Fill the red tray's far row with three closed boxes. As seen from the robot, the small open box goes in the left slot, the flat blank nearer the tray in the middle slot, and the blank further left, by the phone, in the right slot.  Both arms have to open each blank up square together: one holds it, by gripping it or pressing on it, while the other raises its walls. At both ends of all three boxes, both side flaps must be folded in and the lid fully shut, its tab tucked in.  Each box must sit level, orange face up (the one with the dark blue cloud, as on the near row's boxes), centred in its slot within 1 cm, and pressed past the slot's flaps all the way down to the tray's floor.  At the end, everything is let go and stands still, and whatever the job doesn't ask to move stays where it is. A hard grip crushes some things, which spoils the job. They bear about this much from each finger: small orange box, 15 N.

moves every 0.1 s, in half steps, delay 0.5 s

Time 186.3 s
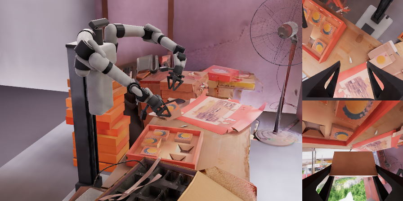C520 R523663643570566527475487596079e425576620 L530652705469592474468516593065e493579784

R515510476501510508500 L506516523497506492500
R507510483499506504500 L505510513
R506514481499508504500 L503512514499504496500
R510518475500510506500 L506512517498506494500
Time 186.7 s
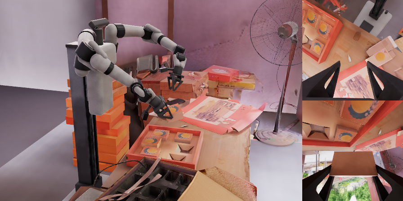C520 R526664638568569525481485597079e427578620 L531654709472593475475518595065e492580785

R513518470498512507500 L508514523498506494500
R511518473498512507500 L510514522497506492500
R512518474498510507500 L507512521497508492500
R513518472500510506500 L507512521498508494500
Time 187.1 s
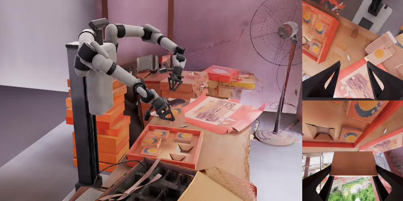C520 R528665634567571522486483598079e429579620 L532656713474593476480519596065e491580787

R513518472500512506500e511520494 L507512521498508494500
R504514482499508504500e502516495 L505510515
R500520483498508505500 L505510513499504496495
R502526476496510506500 L506512517495506493495
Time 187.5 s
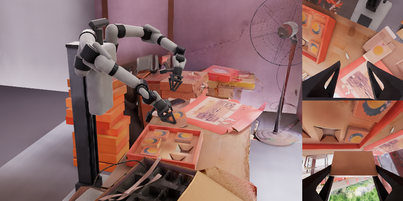C520 R531667629565574517493484598079e431580620 L533658717477594476486521597065e491580788

R507530472496512506500 L507514521495506493500
R511526477498512505500 L504516524498506494500
R511524477498512505500 L505514519498508494500
R510524475498512505500 L506512521498508494500
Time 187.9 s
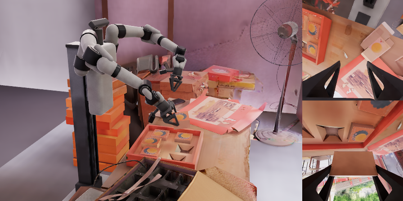C520 R534668626564576513499483599079e434583620 L534659720478595477492522597064e491581789

R508526476498512505500 L506512521498508494500
R503518486499506504500 L505510513
R503522490497506503500 L505512513497504497500
R506526487494510502500 L504512516496508495500
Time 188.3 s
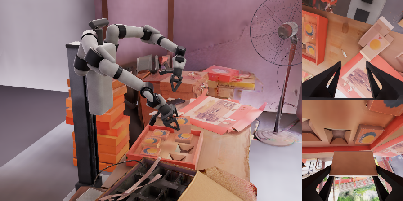C520 R536672621562578507507486599079e436585620 L535661724482595477499524597060e490582791

R507534485494512502500 L504516522498508494500
R507534485494512502500 L504516522498508494500
R507532483494512502500 L503514520496508495500
R508530487496512501500 L501514521497508497500
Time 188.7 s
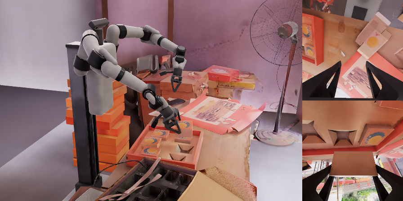C520 R538675618561579502513488598079e439587621 L536663728484596477505524597060e490582792

R507530485496512501500 L500514519497508497500
R503528490497506503500 L501516521496510495495
R500524494 L502518525497512492495
R499520496 L501520525498512494500
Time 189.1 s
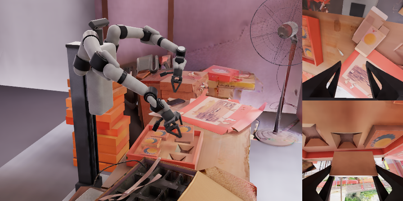C520 R539680616560580495519492598079e441590621 L537664731486596477510525596060e489583793

R497520497 L501520525496512495500
R497520497 L500520523496512495500
R498518494 L497518520497508497500
R498512494 L496520518497508497500
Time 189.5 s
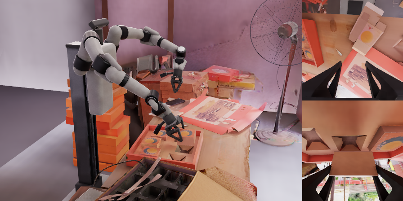C520 R541685614558581490525494597079e444593622 L539667736489596476519526595057e489585795

R499506496 L499520522496512495500
L500522523498512494500
L498524524499512496500
R501502497 L497522522497512497500
